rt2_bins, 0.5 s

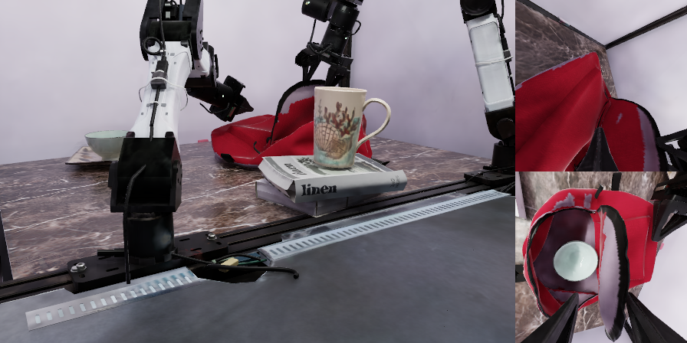R 358 -149 192, 30 21 -93, 89 28 35, 63. L 493 -32 130, 25 -90 -37, -26 -43 87, 0. Camera -552 563 269, 83 -49 -25, -51 -86 -1

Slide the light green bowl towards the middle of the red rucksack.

0 132 131 128 129 127 128 80 128 128 128 128 128 128 255
